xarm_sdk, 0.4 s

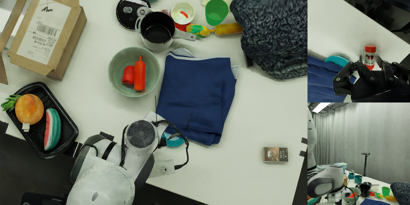R 382 -36 16, 0 0 -100, -51 86 0, 50. Camera 265 -114 1322, 20 8 -98, 35 -94 0
arm.set_servo_cartesian([381.6, -35.9, 16.0, 179.7, 0.1, -149.5])
arm.set_gripper_position(480)

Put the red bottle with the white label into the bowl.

arm.set_servo_cartesian([381.3, -35.2, 21.2, 179.8, 0.1, -149.5])
arm.set_gripper_position(0)
